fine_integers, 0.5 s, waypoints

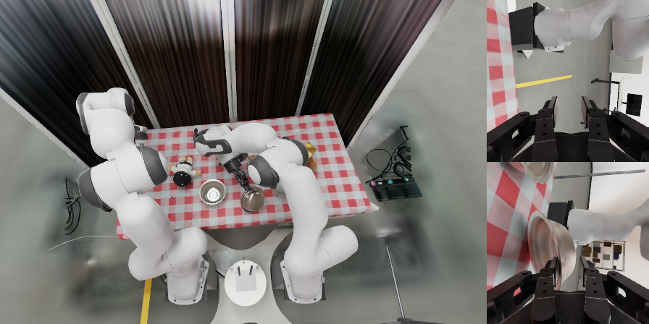R 321 -19 109, -80 -54 -26, -22 -15 96, 27. L 307 455 308, -86 -12 -50, -49 -4 87, 30. Camera -151 5 1264, 47 0 -88, -1 -100 0
32126,-1915,10854,16730,-8866,-6789,2682,30694,45465,30807,16447,-14666,-8248,3032

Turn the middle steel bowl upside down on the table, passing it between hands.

32699,-1592,8860,18185,-9617,-6127,6476,30682,45475,30816,16449,-14678,-8243,3025
